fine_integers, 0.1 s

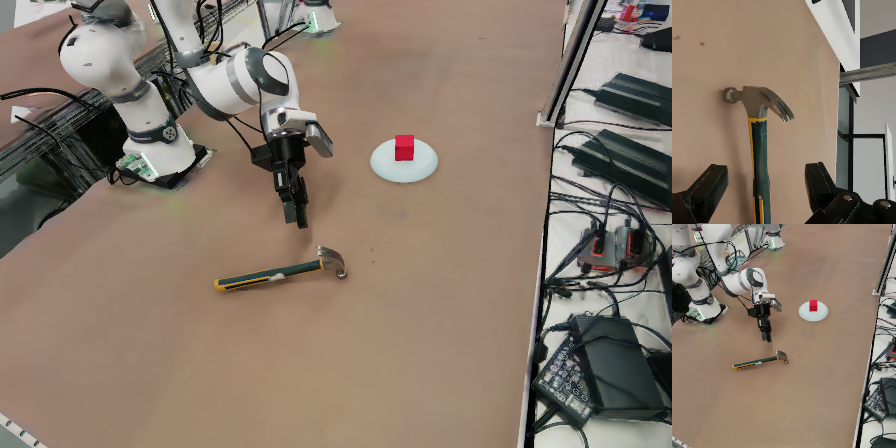R 529 -154 109, 45 -72 -54, 15 -53 83, 63. Camera 851 -533 646, -34 57 -75, 91 41 -11
52943,-15376,10917,21256,4281,4163,6280

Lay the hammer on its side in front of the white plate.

53241,-16131,11335,20736,4153,4363,6280
